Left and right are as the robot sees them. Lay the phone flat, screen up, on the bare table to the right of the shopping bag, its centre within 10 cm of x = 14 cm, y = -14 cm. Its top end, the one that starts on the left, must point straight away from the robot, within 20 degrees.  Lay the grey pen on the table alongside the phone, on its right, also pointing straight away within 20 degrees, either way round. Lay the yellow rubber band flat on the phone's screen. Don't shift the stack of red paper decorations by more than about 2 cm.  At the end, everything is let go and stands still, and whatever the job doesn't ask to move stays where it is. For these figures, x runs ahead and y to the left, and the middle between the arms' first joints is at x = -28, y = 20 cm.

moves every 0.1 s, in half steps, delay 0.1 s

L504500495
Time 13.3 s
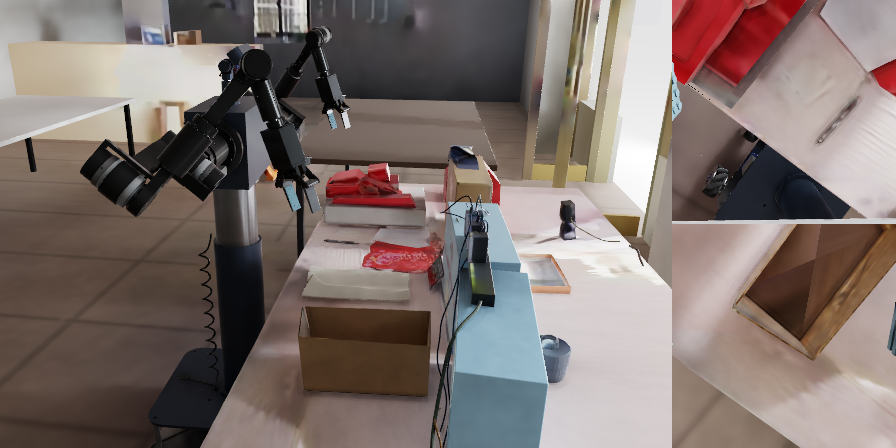C520 R480620588532595494554477419084 L501621832530595498552482416087

L520502477493500502500
L535504456485496506500
L552510434478494509500
L566516412473492512500
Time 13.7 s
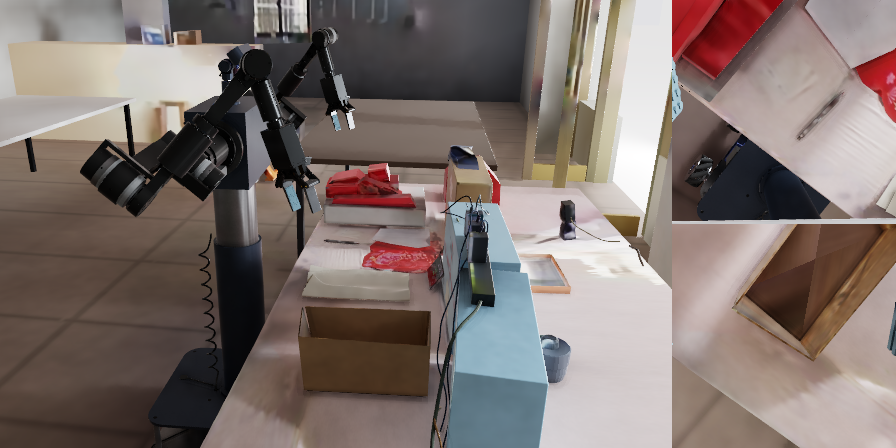C520 R480620588532595494554477419084 L507621826527596491556477420086

L577522393467486518500
L587532370460480523500
L595542356457474528500
L597556343456470532500
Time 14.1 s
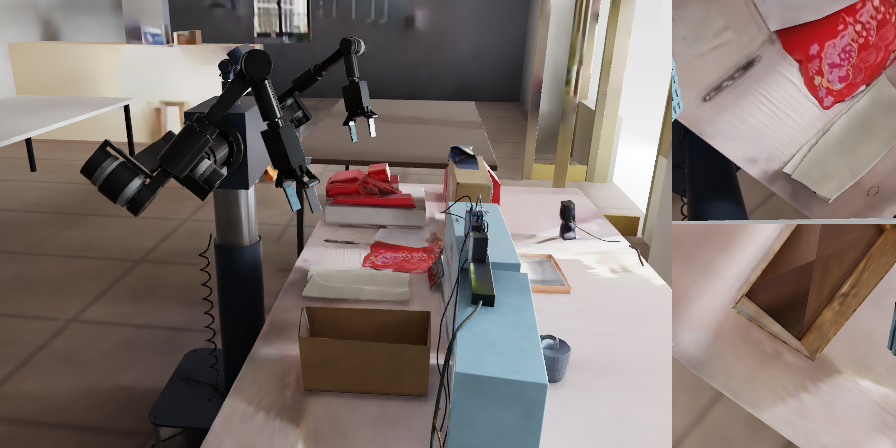C520 R480620588532595494554477419084 L527628798515592465573466441086

L600568332454464535500
L601584328453458543500
L599598334455452547500
L593614338459448549500
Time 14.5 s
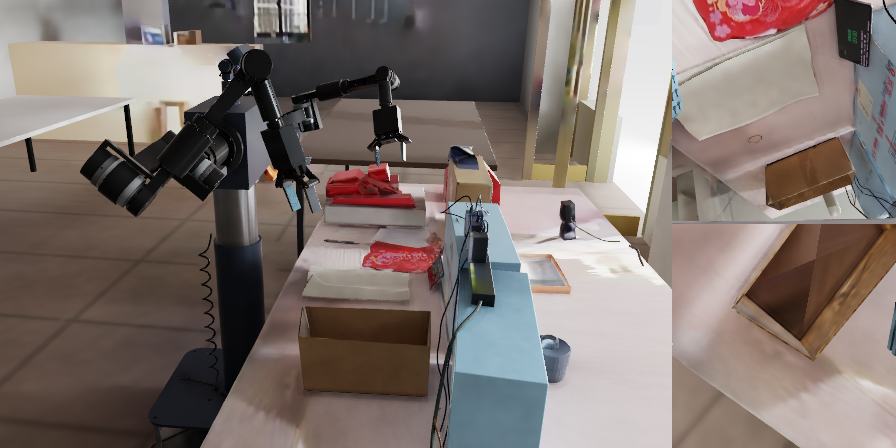C520 R480620588532595494554477419084 L550645764505578437596479481086

L581624354463448550500
L572632369469448549500
L561638388471448549500
L545634406477452545500
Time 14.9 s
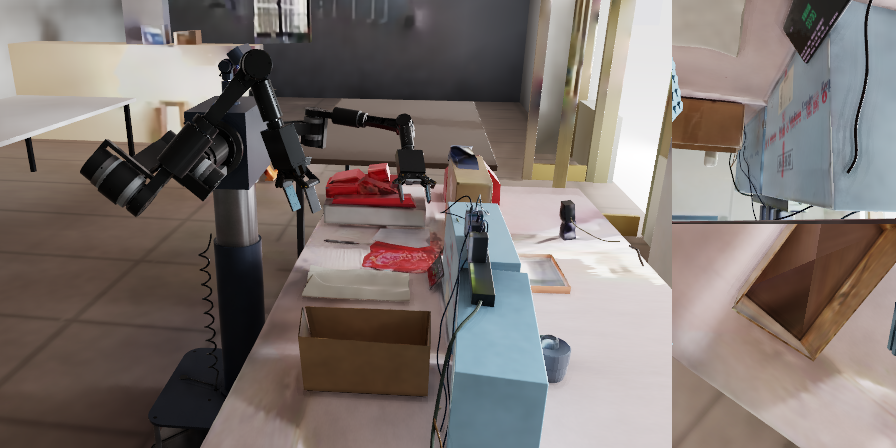C520 R480620588532595494554477419084 L566669739508564424598511519086

L531626428483458540500
L516606445487466530500
L510580460490474523500
L502546477493488512500
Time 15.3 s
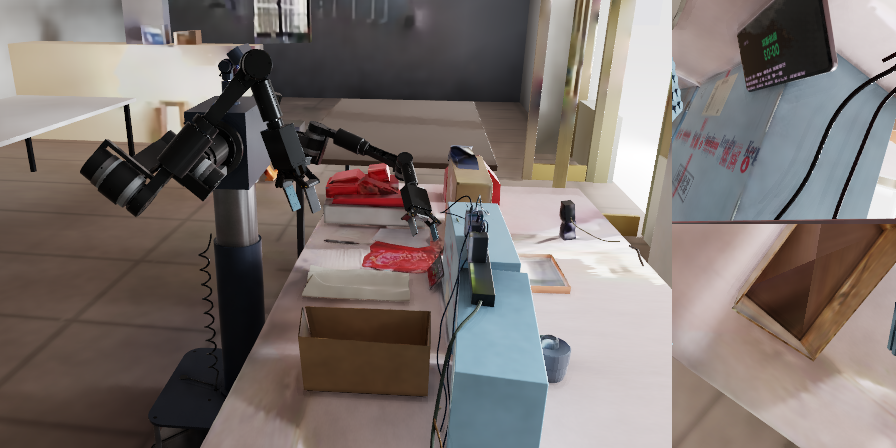C520 R480620588532595494554477419084 L572694726515558420581539544086

L500516487
L499502492
L499498494
L498498496
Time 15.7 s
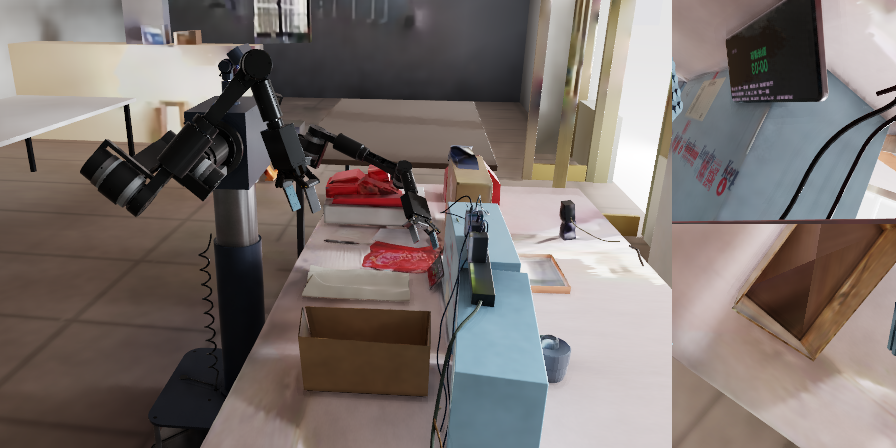C520 R480620588532595494554477419084 L573698725516557419577543546086

L496498495
L499498494
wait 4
L504506491498498499460
L512512481495496496460
L513514480494496495463
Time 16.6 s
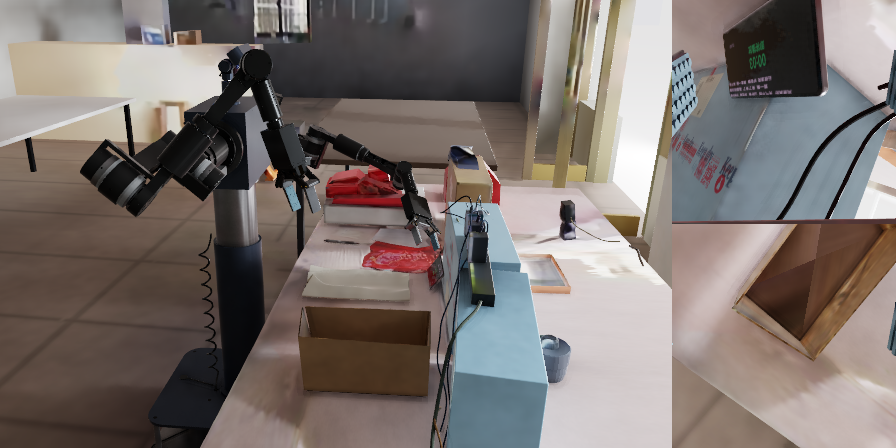C520 R480620588532595494554477419084 L574698722518555418578543546057

L512514481494496495483
L510512480494498495500
L509510482495498496505
L509508484495498496500
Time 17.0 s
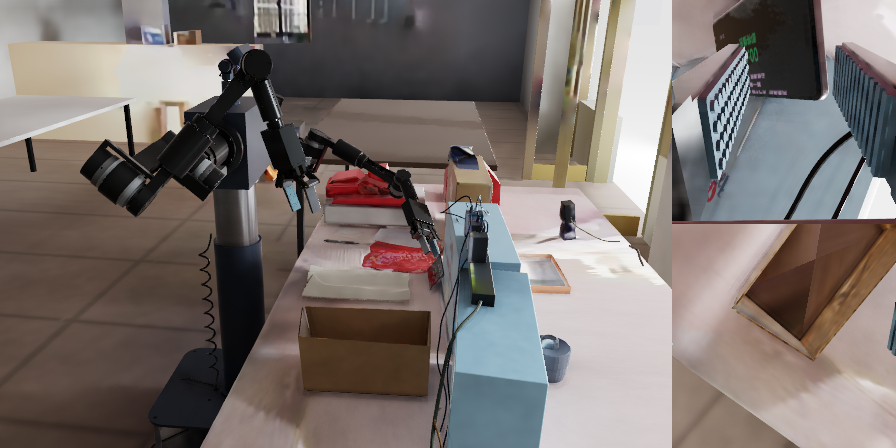C520 R480620588532595494554477419084 L576701719521551417579542546037

L507508488495498496500
L507508488
L506506489497498498500
L504504491
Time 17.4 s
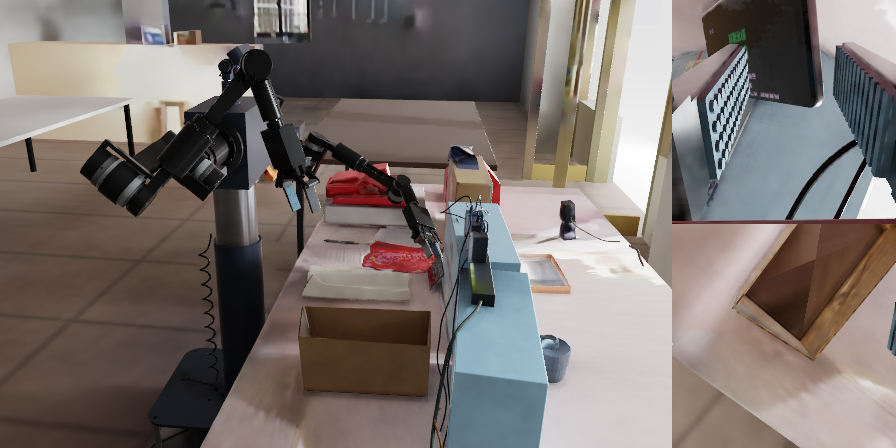C520 R480620588532595494554477419084 L578702716524548416579541546037

L500506490
L501506488
L504504491
L502504491
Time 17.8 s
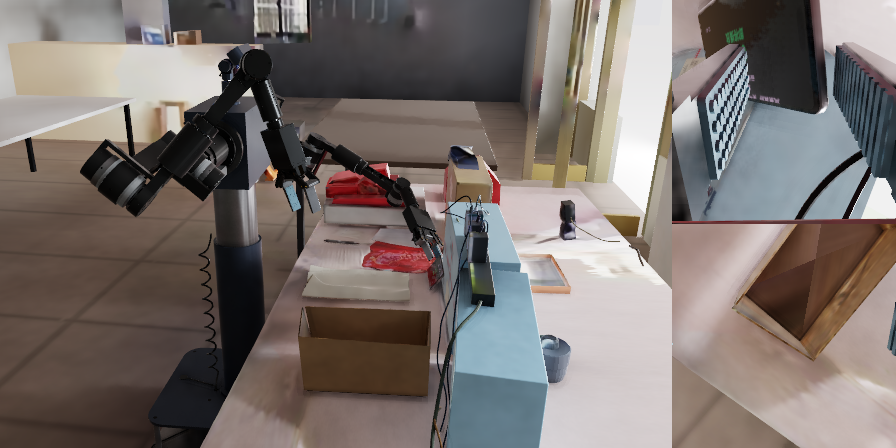C520 R480620588532595494554477419084 L579704714525547415579541546037

L500502493
L500502493
L502504494
L502502494
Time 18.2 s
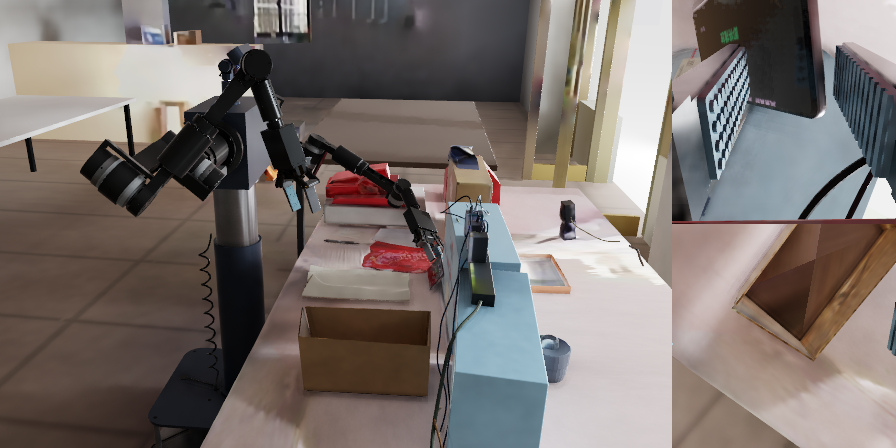C520 R480620588532595494554477419084 L580704713525547416579541546037

L501502496
L499502494
L501502496
L501502496
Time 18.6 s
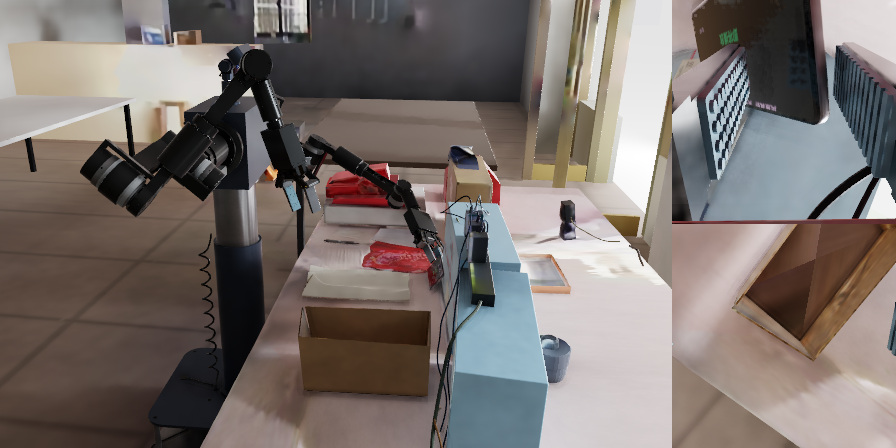C520 R480620588532595494554477419084 L580705712525547415579541546037

L501502496
L501502496
L501502496
L501502496
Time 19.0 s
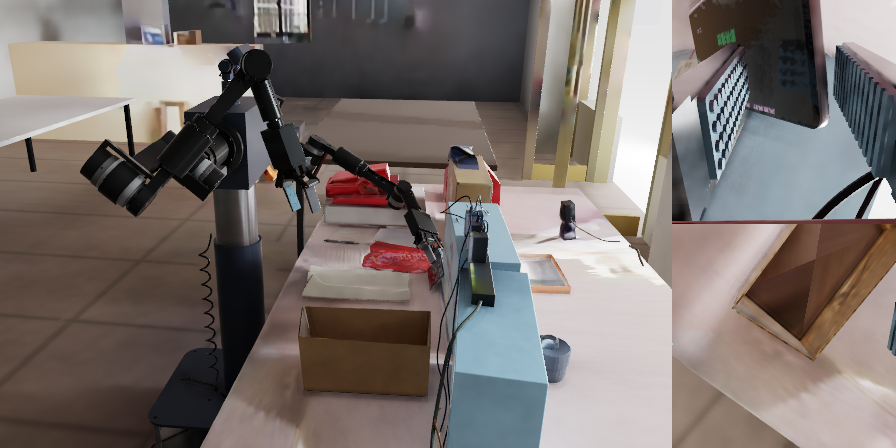C520 R480620588532595494554477419084 L580705711525547415579541546037

L501502496
L499502494
L500502497
hold
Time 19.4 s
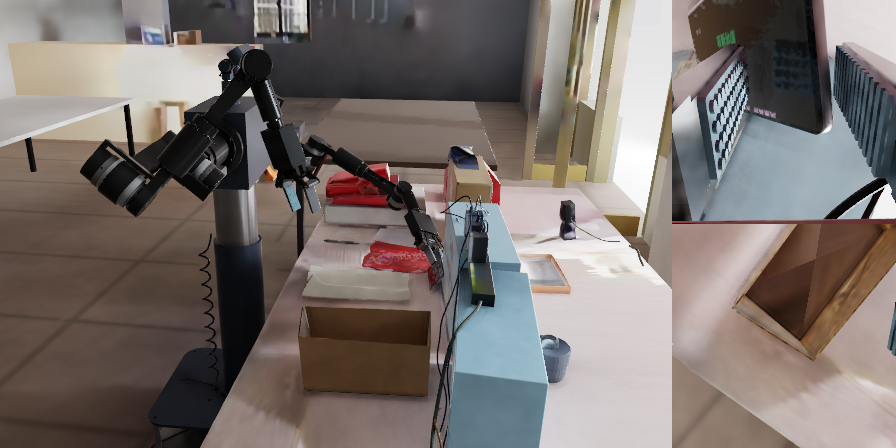C520 R480620588532595494554477419084 L580706710525547415579541546037

hold
hold
hold
L498498499500500500463
L498498499500500500463
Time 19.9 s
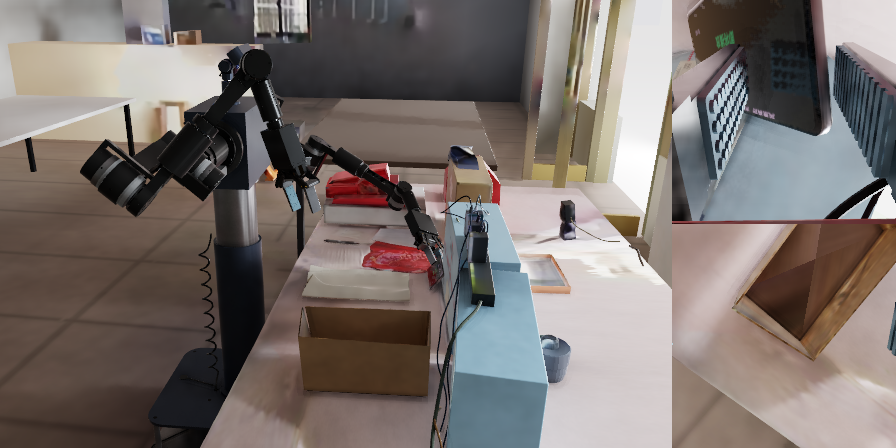C520 R480620588532595494554477419084 L580706710525547415579541546032

L499496502502500501475
L494492501500500500477
L489484502501500498477
L485476504500500500478
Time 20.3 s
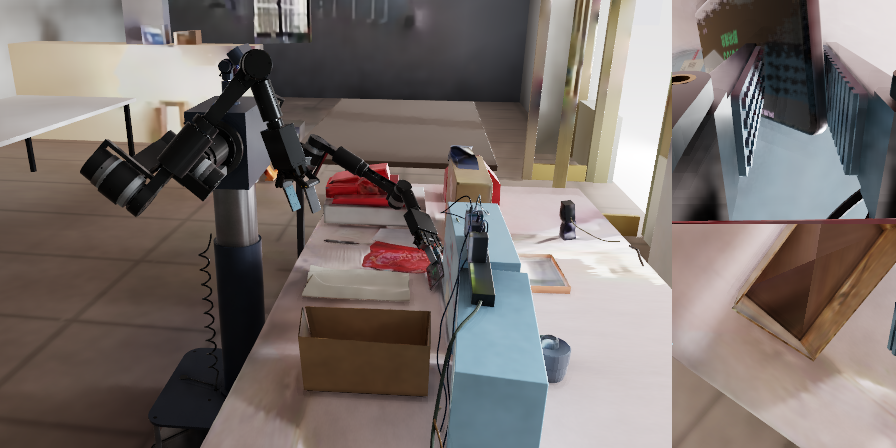C520 R480620588532595494554477419084 L579704710525548416578542546022

L472462504500500500479
L465450504500500500481
L460440507498500513485
L456434509496500529489
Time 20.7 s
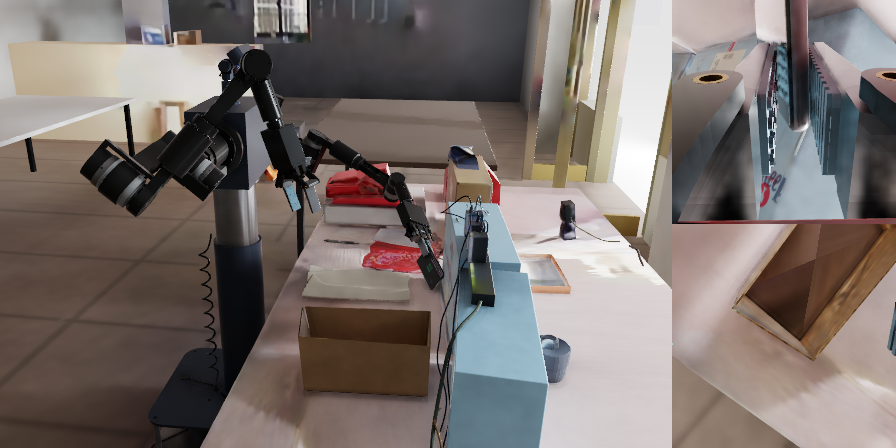C520 R480620588532595494554477419084 L570695709522547415578544544011

L459434515495500534492
L459438515495500534494
L458438516495500534494
L458438516494500535494
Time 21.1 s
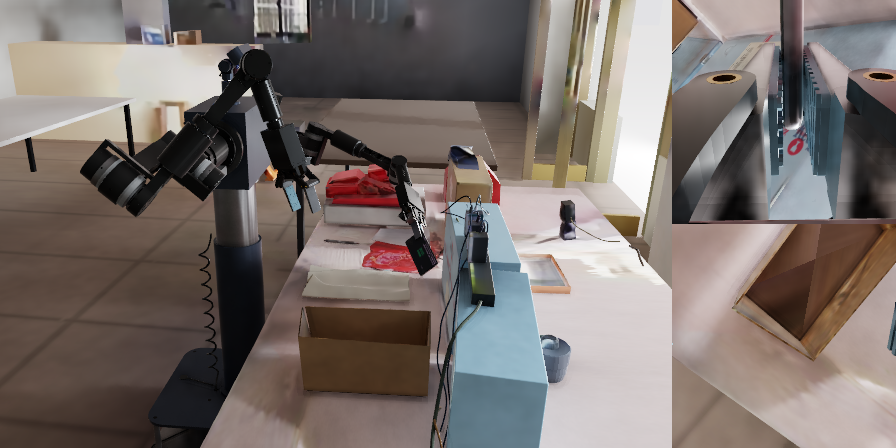C520 R480620588532595494554477419084 L563682713511549414563564544008

L462440517495500534493
L461438516495502534493
L478462509497502520493
L496492502
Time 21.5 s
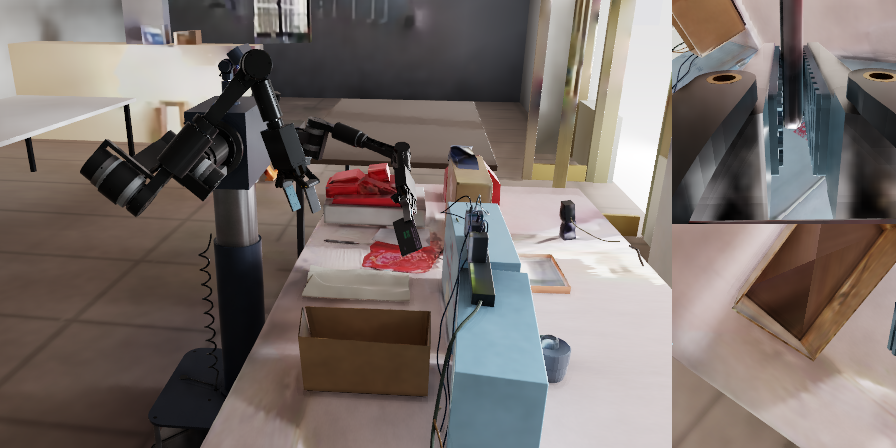C520 R480620588532595494554477419084 L554670716498547412545579541008

hold
hold
hold
hold
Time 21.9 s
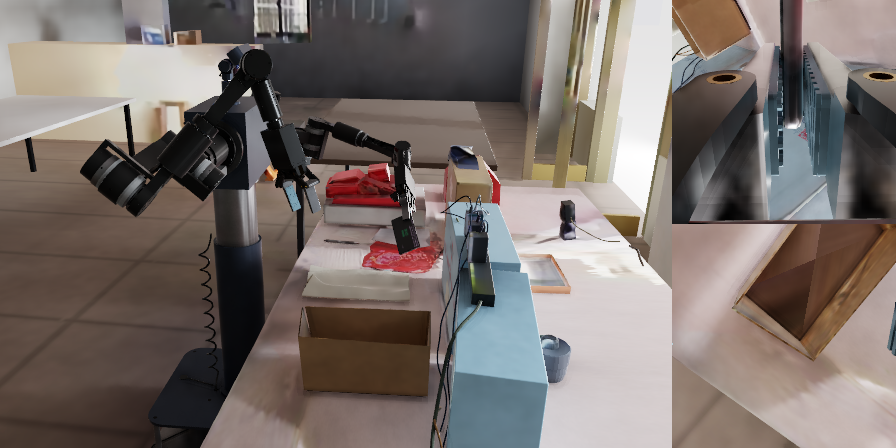C520 R480620588532595494554477419084 L554670716497547412544580541008

R509500502
R532500507497494498500
R564502518494486495500
R596506532491480496500
R621516548489474494500
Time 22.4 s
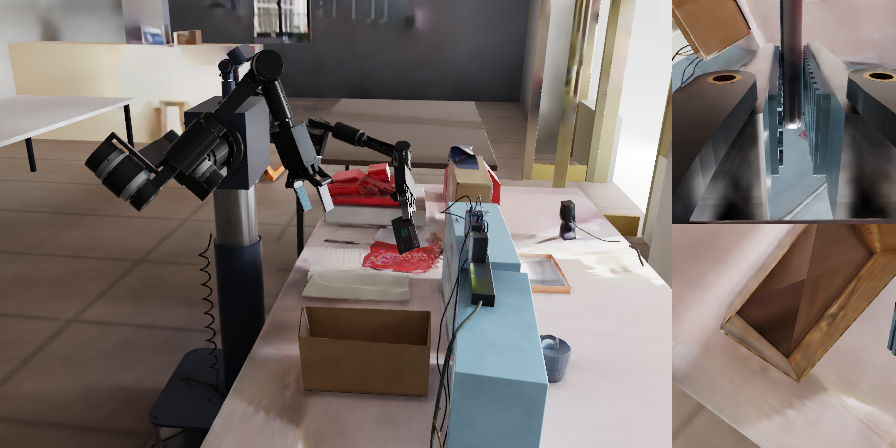C520 R490620591534594494559473424084 L554670716497547412544580541008

R640530569489468492500
R651546592490464493500
R656564621492458491500
R651582652494454491500
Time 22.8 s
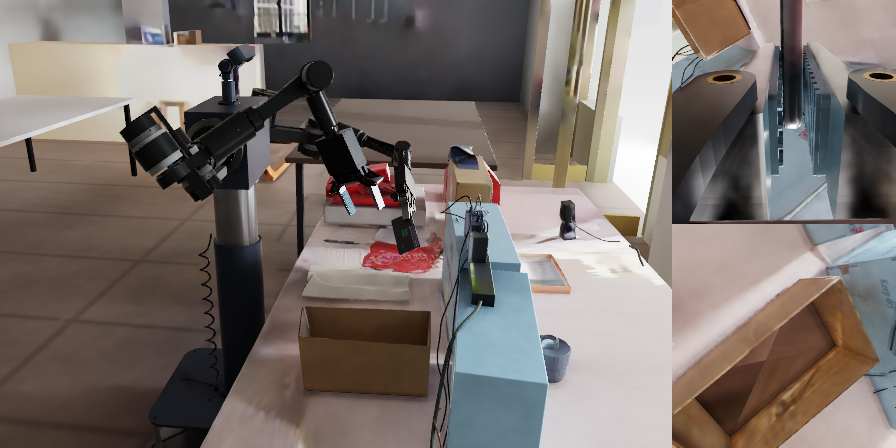C520 R525629611543590498576462446084 L554670716497547412544580541008

R633596676499452492500
R609608698502450491500
R581612712506452492500
R552612718510456493500
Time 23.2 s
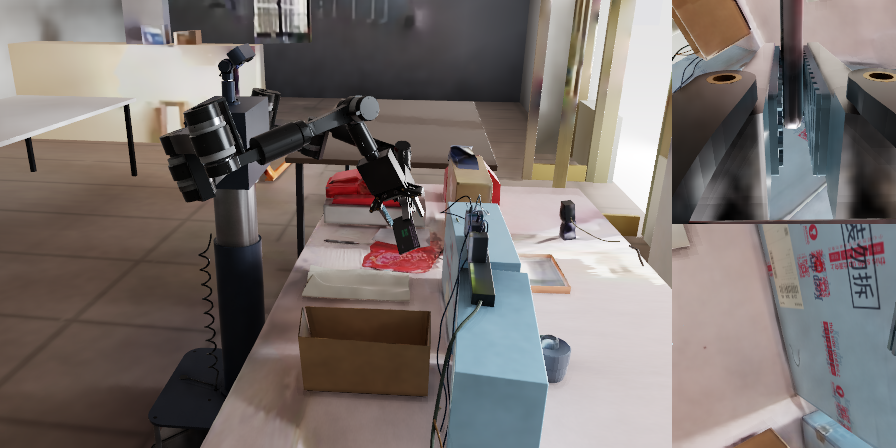C520 R548647647547587513586457473084 L554670716497547412544580541008

R525602711513458492500
R504586692513464492500
R492568658512472494500
R486546619510480497500
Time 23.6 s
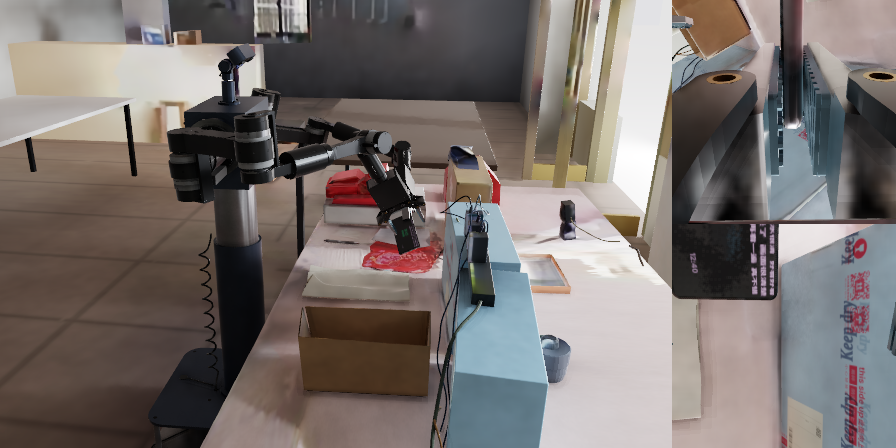C520 R552668693546581537588453495084 L554670716497547412544580541008

R487526570506488499500
R495510526
R499502504
hold
